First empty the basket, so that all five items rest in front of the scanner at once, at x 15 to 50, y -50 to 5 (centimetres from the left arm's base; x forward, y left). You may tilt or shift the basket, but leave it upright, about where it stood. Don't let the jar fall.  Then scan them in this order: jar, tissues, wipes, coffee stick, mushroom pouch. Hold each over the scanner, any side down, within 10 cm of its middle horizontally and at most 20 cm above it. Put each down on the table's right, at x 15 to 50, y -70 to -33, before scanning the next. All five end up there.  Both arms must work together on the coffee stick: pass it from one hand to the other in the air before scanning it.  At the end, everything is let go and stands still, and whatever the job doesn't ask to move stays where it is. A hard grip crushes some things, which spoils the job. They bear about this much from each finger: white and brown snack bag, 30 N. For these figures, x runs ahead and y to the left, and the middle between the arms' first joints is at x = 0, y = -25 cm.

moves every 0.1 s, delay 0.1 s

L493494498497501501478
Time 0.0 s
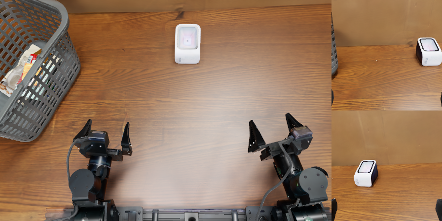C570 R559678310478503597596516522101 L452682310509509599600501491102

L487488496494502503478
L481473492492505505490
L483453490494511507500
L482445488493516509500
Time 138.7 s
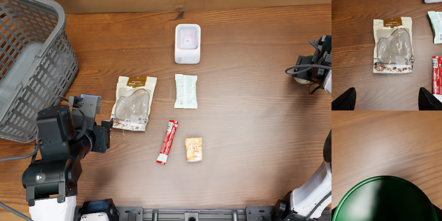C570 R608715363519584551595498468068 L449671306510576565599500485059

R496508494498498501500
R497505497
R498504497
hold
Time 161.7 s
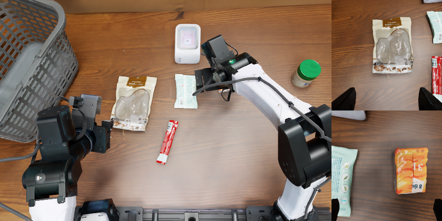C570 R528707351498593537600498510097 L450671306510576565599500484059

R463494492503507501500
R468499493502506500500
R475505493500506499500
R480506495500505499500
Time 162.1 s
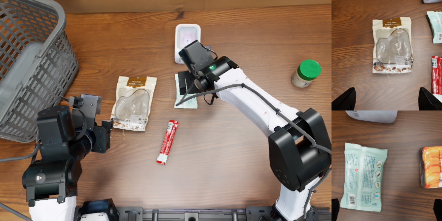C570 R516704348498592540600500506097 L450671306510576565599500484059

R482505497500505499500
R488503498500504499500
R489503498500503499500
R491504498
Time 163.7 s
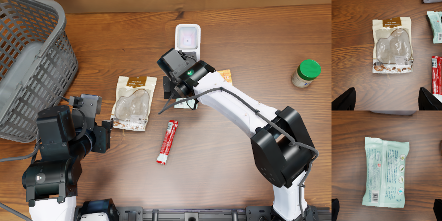C570 R506706346501592539600499501097 L450671306510576565599500484059

hold
hold
hold
R500509503500502500500
R500517507
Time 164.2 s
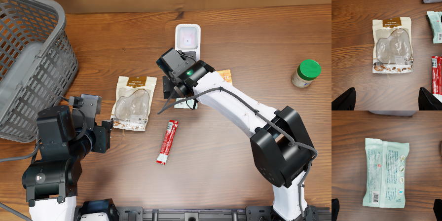C570 R506706346501592539600499501097 L450671306510576565599500484059

R500529512500504500500
R501534515500505500500
R504527511500504500500
R505523509500503500500
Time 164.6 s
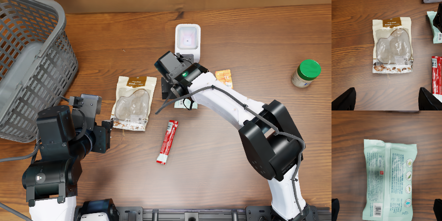C570 R505714348502592539600498499097 L450671306510576565599500484059

R506519509
R508522508
R511524506499503499500
R512519503499503499500
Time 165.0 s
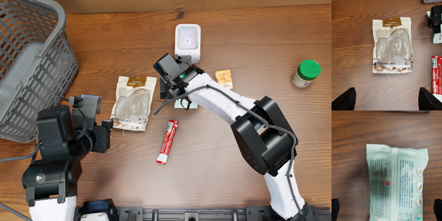C570 R503719351501591540600500498097 L450671306510576565599500484059

R512517502499502499500
R512516502
R512518502498502498500
R513519501498502498500
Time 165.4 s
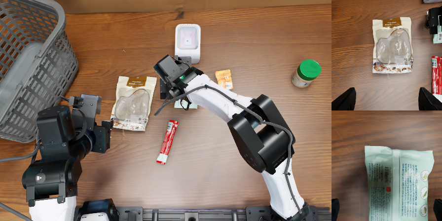C570 R503722352501591541600500498097 L450671306510576565599500484059

R512518502
R512515503
R513513501
R513512500
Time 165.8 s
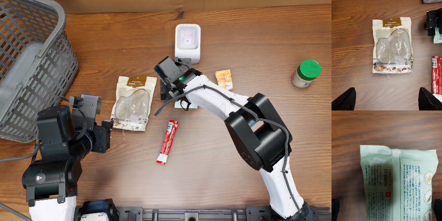C570 R503725352502591541600499497097 L450671306510576565599500484059

R512510500
R511509500
R511509500
R510507500
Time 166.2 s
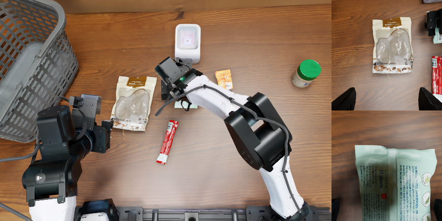C570 R504726352502591540600499497097 L450671306510576565599500484059

R506504500
R502502500
hold
hold
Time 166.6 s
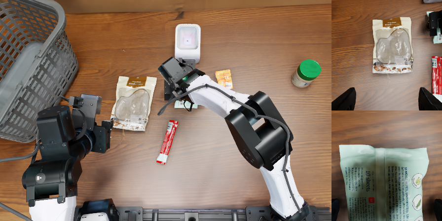C570 R506728352503592540600498495097 L450671306510576565599500484059

hold
R499500499500499500494 L507507497500501500494
R499500499500499500494 L514513493500501500494
R500491500500500500489 L521523487499502500500
R499482500500500500489 L524529485
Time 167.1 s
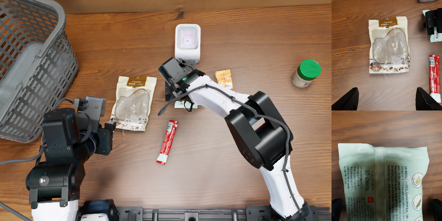C570 R506728352504592540600498496090 L453673305513575565598501480054

R499480501500500501489 L516524489498498500500
R497469506503499502489 L514524489499496500500
R497459508504498503489 L516526488499497500500
R498450510505497504489 L520530485
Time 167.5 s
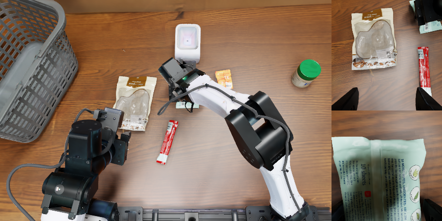C570 R508728350506593536600495496073 L462681300517575564597500474054

R499439517509495505489 L520531486499496500500
R500430522513492507489 L520530486500495500500
R502428522514491507494 L518531487500494501500
R505430522514488507494 L515528489500493501500
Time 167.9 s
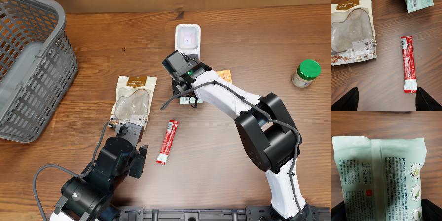C570 R510718353504592540600496501070 L472690294522575562595500468054

R507434521514486506494 L513526491501493501500
R509442517512486505504 L511524493500493501500
R509446517512485504500 L508522494500493501500
R507446520513484504500 L507520495501494501500
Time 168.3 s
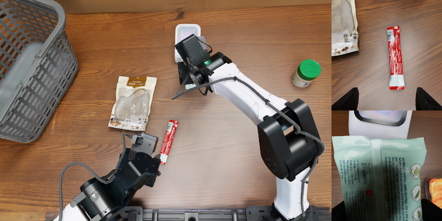C570 R514704361495586550599499511070 L480697290523575562594499466054

R504450518512484504500 L505517496501495501500
R497454525513484504500 L499511499501495502500
R490455532514484505500 L496507501501495502500
R486455535514485505500 L495504502501496501500
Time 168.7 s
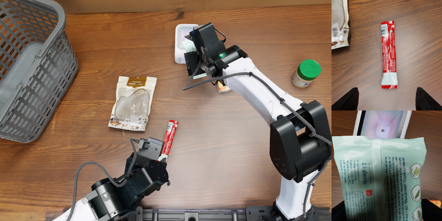C570 R517696368487582556597499524070 L483701288522575562595499468054

R484467534511488504500 L495504501501496501500
R483483528507490503500 L496504501501497502500
R483490523505492503500 L496504501501497502500
R485488520505493503500 L496504501
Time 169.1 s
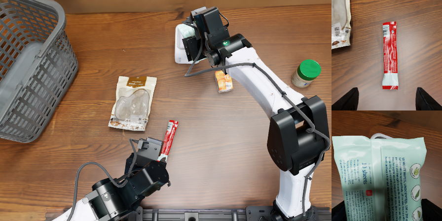C570 R514690378480576562594498533070 L482701288521575563595499470054

R488482516505495503500 L497503501
R490480515505496504500
R490481514505497504500
R491484513504497504500
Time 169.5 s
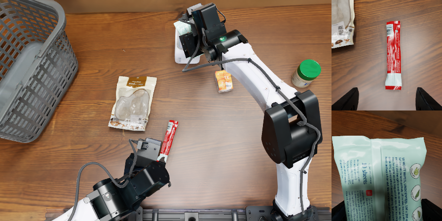C570 R512691382477575562593498537070 L482702289519575563596500471054

R491486513504497503500
R491485513504497503500
R491484513505497503500
R492483510504497504500
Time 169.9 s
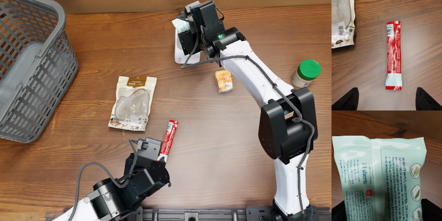C570 R511692385476574563592498538070 L482702289519575564596501471054

R493483508504498504500
R494482507504498504500
R494482506504498503500
R494483505503498503500
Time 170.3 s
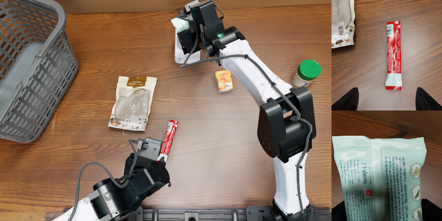C570 R510692386475574563592498539070 L482702289519575564596501471054

R495483506503499503500
R496486504503499503500
R498493501
R499497499
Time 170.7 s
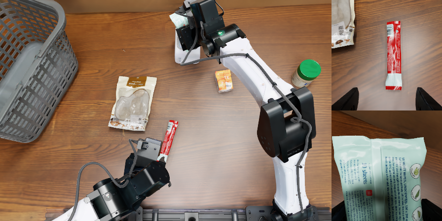C570 R509688387473571565592498540070 L482702289519575564596501471054

R500497500
R500497500
R500497500
R500497500
R500498500
R500498499
R500498499
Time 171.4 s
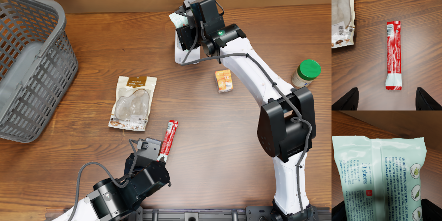C570 R509688387472571565591499540070 L482702289519575564596501471054

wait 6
R509501494498502499500 L503509502
R518503489496504499500 L506519505
R530505482494507499500 L507531506499501501500
R538503478493509499500 L507538507498502502500
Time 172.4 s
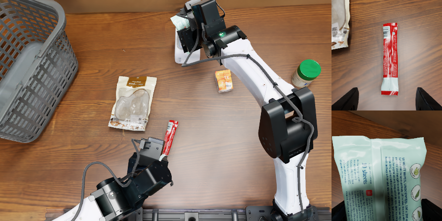C570 R511690385474573563592499539070 L484706290521574564596499471054

R531500482494508499500 L503530505498502503500
R531500482494509499500 L500528505498501504500
R533504480493509499500 L502526507
R540508476491511498500 L502530509
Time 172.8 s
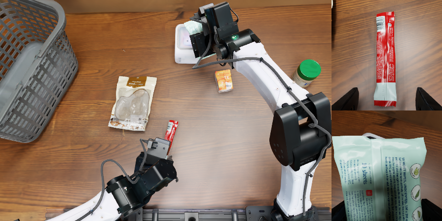C570 R521691379479578559595501532070 L487716292521574563595499469054

R543507477492511498500 L498529507498501503500
R542506477492511498500 L496524505498501503500
R541507476492511498500 L498520505
R529505483494508498500 L498513503
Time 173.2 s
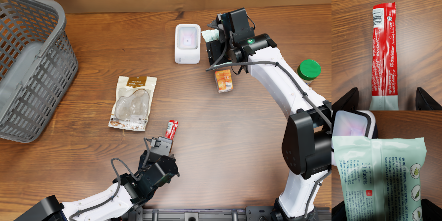C570 R534694371486583553597502522070 L488725295521575563595499469054

R529506483494508498500 L497508501
R532509480493509497500 L498502501
R539511475492510497500 L499500502
R530507482495508498500 L498500502
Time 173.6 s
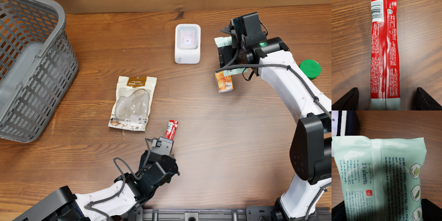C570 R544697366491587548599502514070 L488728295520576562595501468054

R528511483495507498500 L498500502
R528518482494507498500
R533525479493507498500
R525518486495506498500
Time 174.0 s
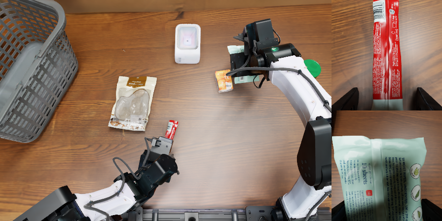C570 R553701360496590543600501507070 L487728295520576562595501469054

R520521490498504498500
R517526491499502499500
R521535487497503498500
R516526488496502498500
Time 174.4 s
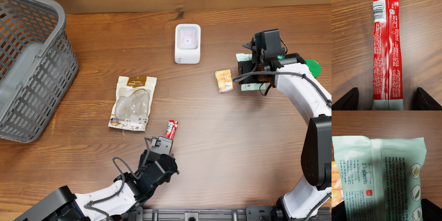C570 R560709357499591541600501502070 L487728295520576562595501469054

R511525492497500499500
R508527495
R509531493497499499500
R507533491495499499500
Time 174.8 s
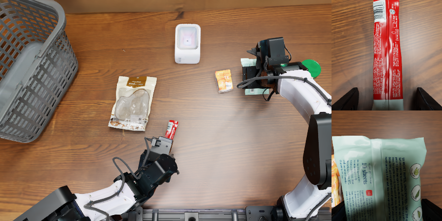C570 R563714356500590543600500500070 L487728295520576562595501469054

R505530491495499499500
R503528492495499499500
R503526493495499499500
R502525493495499499500
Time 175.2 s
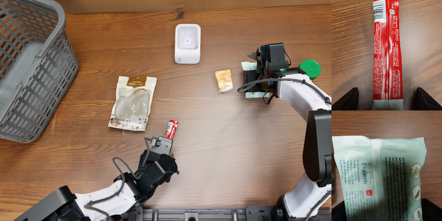C570 R565718355500590543600500500070 L487728295520576562595501469054

R502526492495499499500
R502525492495499499500
R503525492495499499500
R502523493495499499500
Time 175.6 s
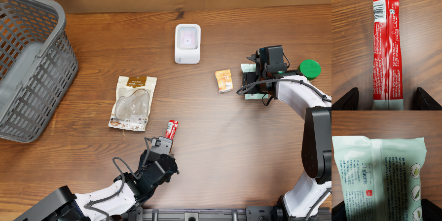C570 R565721355500590543600500500070 L487728295520576562595501469054

R502521493495500499500
R502518493495500499500
R502517493495500499500
R502516493495499500500
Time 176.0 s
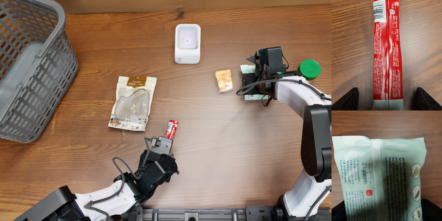C570 R565723355500590543600500500070 L487728295520576562595501469054

R501516493495499500500
R501513494496500500500
R501508496
R501503498
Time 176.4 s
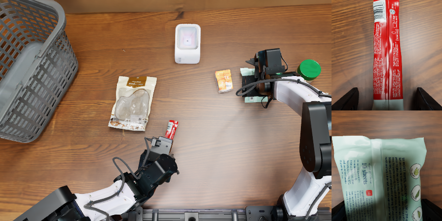C570 R565726354501592540600499500070 L487728295520576562595501469054

hold
hold
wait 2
R500501499500500500516 L501500500500500500495
R500501499500500500516 L501500500500500500495
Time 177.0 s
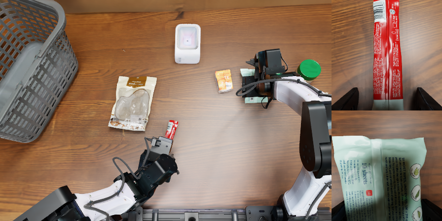C570 R565727354501592539600499500073 L487728295520576562595501469052

R500501499500500500510 L500500500500500500490
L501500500500500500490
L501500500500500500490
L500500500500500500490
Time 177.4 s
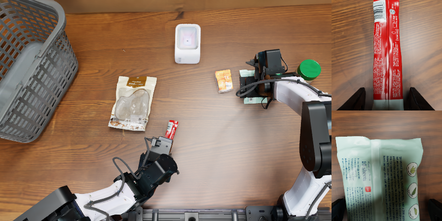C570 R565727353501592539600499500085 L487728295520576562595501469039

L500500500500500500490
L501500500500500500490
L500500500500500500490
L500500500500500500490
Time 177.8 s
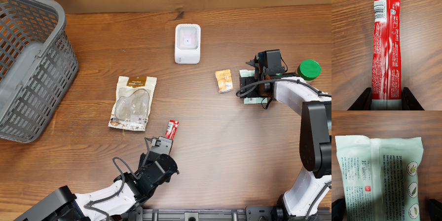C570 R565727353501592539600499500085 L487728295520576562595501469028

L500500500500500500490
L500500500500500500495
L500500500500500500495
R500489498 L500489500500500500495
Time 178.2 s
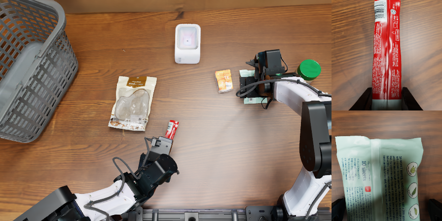C570 R565727353501592539600499500085 L487728295520576562595501469027

R500479496 L500479500500500500505
R499462493 L504463505501504499500
R498444496504499500500 L511449512503507496500
R494434500508494502500 L516450519504513494500
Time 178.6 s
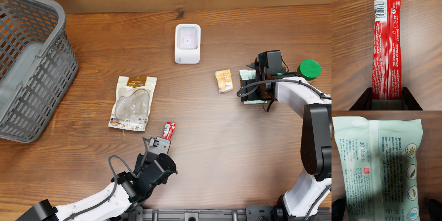C570 R566725348501594533600499500085 L485723294517579559595504468027

R489434503510490503500 L516461519504518495500
R487444501509488504500 L513475513502520498500
R484453498509483505500 L514481511501525499500
R480459496510479507500 L516480514501528498500
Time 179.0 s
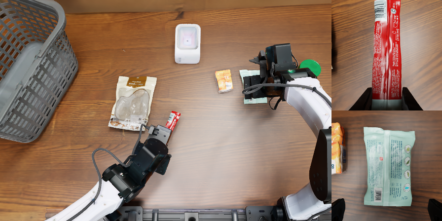C570 R564710346496593538600501509085 L487713300526577558591501458027

R478465494510476508500 L518479517501531498500
R476473489509474508500 L520481515501534498500
R475481486507473507500 L520481514502535498500
R474483486507473508500 L520481513502535497500
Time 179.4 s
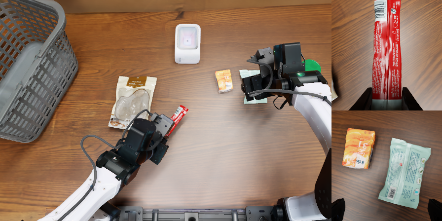C570 R558702344481589542595506530085 L488710306539578550579500438027

R474481487508473508500 L520480514503535496500
R474481486509473508500 L520479515503535496500
R474480485509472508500 L519478516504535495500
R474481485509472509500 L518477517505534495500
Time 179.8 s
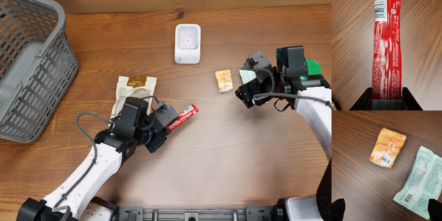C570 R551700341464584540584510553085 L491707311551579533558497418027

R474481484509472509500 L517477517505533494500
R474480484509472509500 L517477517506533494500
R474480483509473509500 L516478517506530493500
R474479485510473509500 L514479516506528493500
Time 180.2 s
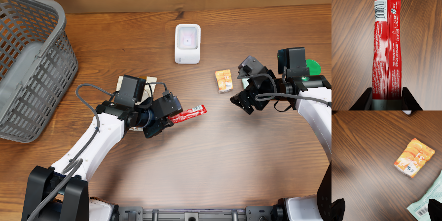C570 R545697337449579533566512574085 L494703316559579515532495405027

R474478487510473510500 L512481514506524493500
R474477488510472510500 L511483512506520493500
R473476491511472510500 L509486508505514494500
R473478492511472510500 L507489505504509494500
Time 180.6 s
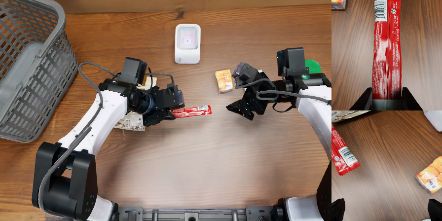C570 R539694331436573522545513588085 L496701320563578503511496401027

R474479492511473510500 L505490503503505495500
R474480492511475510500 L505491502502503495500
R476482493510479509500 L504491502501502495500
R479483494509482508500 L504492502500502495500
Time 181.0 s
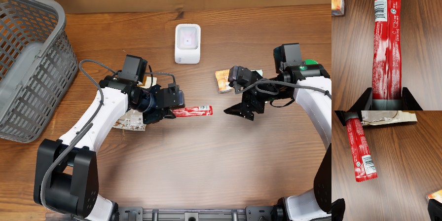C570 R534692328427567511523509597085 L496700320564577502506498400027

R481484495507484507500 L504493501500501496500
R482485496506486506500 L503496501
R484486497506488506500 L502498500
R485487496506488506500
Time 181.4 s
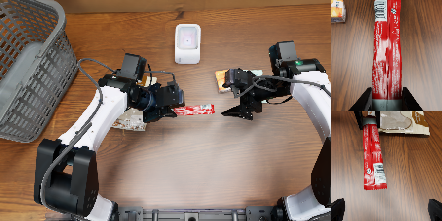C570 R530690327423564503509505599085 L497698321566575502505498400027

R485487496505488506500
R485488497504490505500
R487488499504493504500
R489489499503495504500
